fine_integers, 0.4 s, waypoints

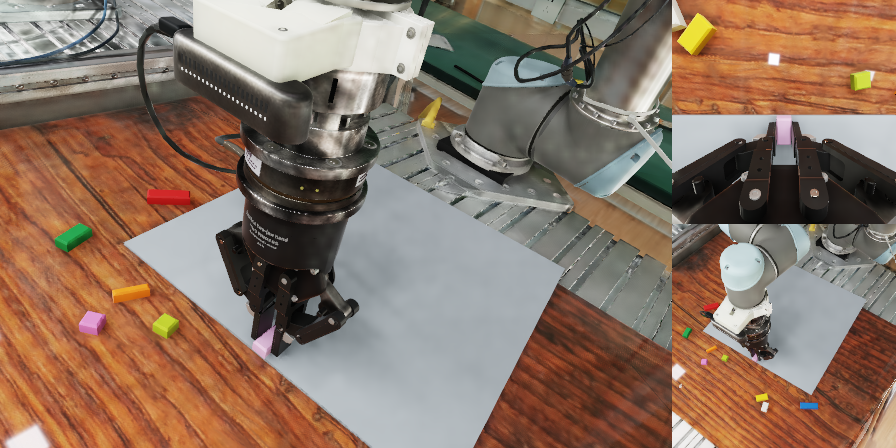R 545 60 22, 0 0 -100, 12 -99 0, 19. Camera 761 238 370, -66 -44 -60, -67 71 21
54471,5975,2173,31343,1868,-43,1948

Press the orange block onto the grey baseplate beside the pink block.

54448,5908,4019,31350,1868,-108,1965
